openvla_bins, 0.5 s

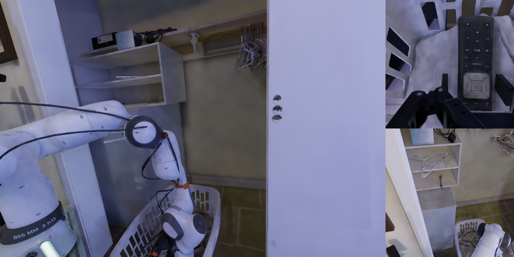R -136 638 711, -49 79 37, 30 -25 92, 62. Camera 849, -10 -97 -21

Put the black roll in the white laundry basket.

140 32 111 146 112 88 179
